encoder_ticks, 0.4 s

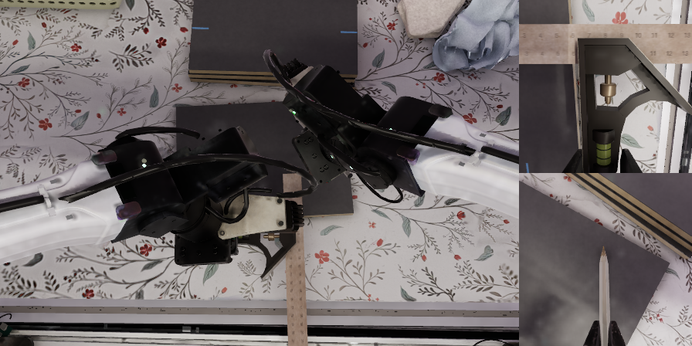R joints 53 108 75 -33 10 16, 292 -68 71, 38 22 -90, 55 -84 3, 7. L joints -62 104 74 -45 7 26, 164 49 78, 2 -28 -96, -100 -3 -1, 26. Camera -7 -1 875, 30 1 -95, 1 -100 -1
2651,3282,2899,1676,2165,2235,7,1340,3233,2889,1536,2123,2341,26

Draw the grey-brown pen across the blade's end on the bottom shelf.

2579,3251,2956,1545,2014,2042,0,1296,3355,3056,1520,2091,2295,0
